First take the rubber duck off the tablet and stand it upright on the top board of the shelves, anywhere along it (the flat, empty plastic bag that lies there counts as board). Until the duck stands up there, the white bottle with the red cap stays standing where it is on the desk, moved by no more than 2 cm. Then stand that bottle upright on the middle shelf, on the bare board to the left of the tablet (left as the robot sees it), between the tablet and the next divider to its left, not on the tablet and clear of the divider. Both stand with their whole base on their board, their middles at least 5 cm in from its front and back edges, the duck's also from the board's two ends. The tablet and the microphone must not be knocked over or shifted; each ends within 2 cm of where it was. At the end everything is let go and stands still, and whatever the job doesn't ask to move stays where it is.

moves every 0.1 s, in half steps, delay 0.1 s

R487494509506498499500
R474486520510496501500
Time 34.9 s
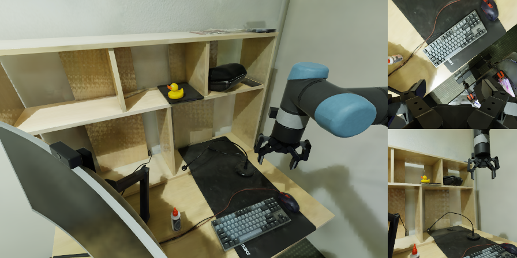C533 R564603359499600502597502478085

R444470543524490502500
R417456564534484503500
R389442586549478504500
R369430602558472503500
R354422614567470504500
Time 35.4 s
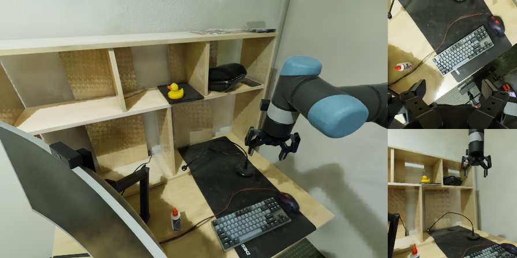C533 R553597368497598519599506486085

R344416619571468504500
R338414621573468503500
R336412621573466505500
R334412622573466505500
R334412622573466505500
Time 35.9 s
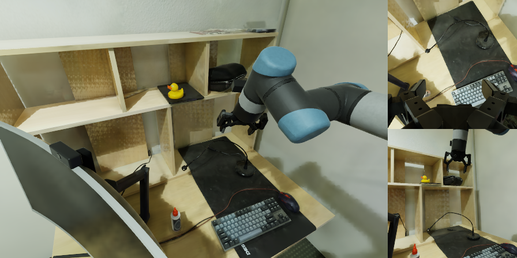C533 R529584386489584553599509506085

R334412622575466505500
R334412622575468503500
R337416625575468505500
R339420627575470505500
R354436634573476507500
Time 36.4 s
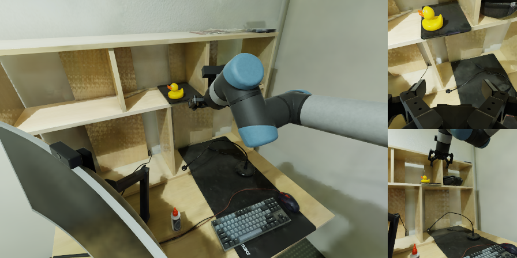C533 R505571405475558578596506526085

R366452641573480509500
R392472632565486512500
R413490624557492513500
R439500598545494512500
R457508576533498509500
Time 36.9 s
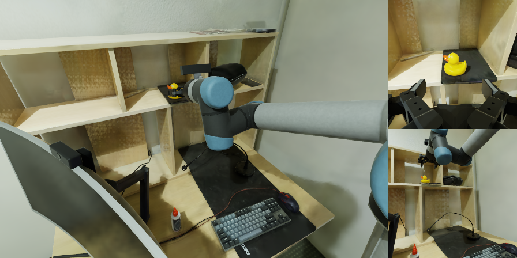C533 R488564424466529589594500535085

R474510551521498506500
R487508531512500503500
R493508517506500501500
R497506510
R499506506
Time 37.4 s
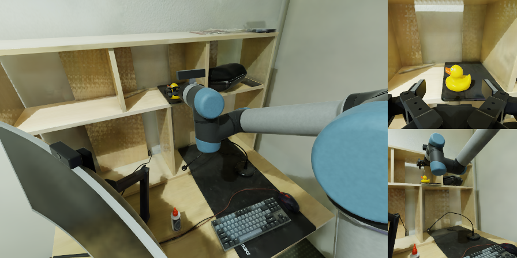C533 R484565431464517592593499536085

R500506504
R500506502
R500504502
hold
hold
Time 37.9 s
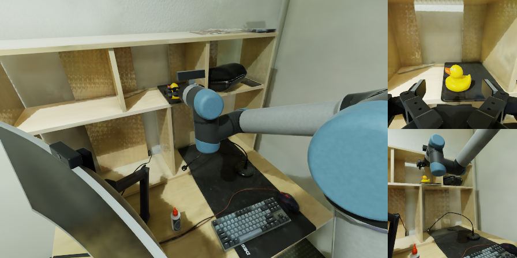C533 R484566431465517592593499536085

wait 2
R495506512
R490510527
R481522556500500500487
R473530579500502500487
R468532589500502500483
R466532593500502500483
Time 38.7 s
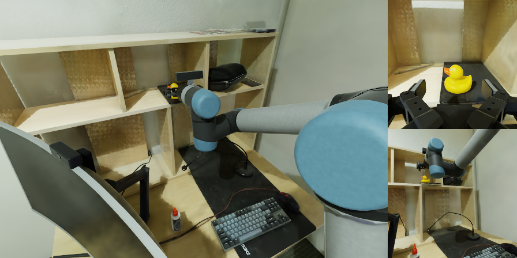C533 R482568439465517592593499536077

R468528587500500500490
R469524583500500500495
R471520577
R473518575
R476514564
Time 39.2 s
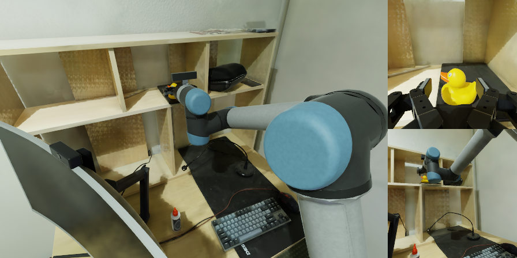C533 R477572451465517592594499535067

R479512556
R484508540500500500493
R488506527500500500493
R493504517500500500460
R497502508500500500460
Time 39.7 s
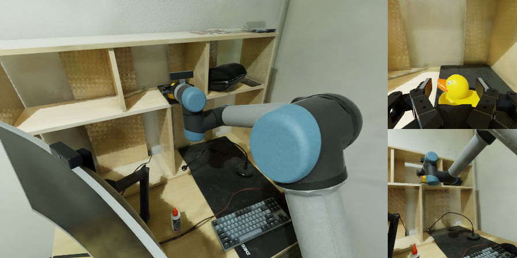C533 R475574458465517592594499535065

R498502504500500500460
R498502502500500500460
R498500502500500500460
R498500500500500500460
R500488498500500500460
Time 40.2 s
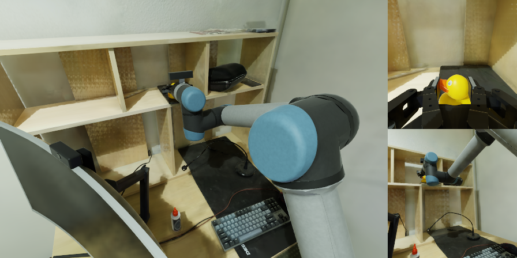C533 R474574459465517592594499535039

R502478496500500500461
R507468483500500500461
R509458471
R513456465
R513460463
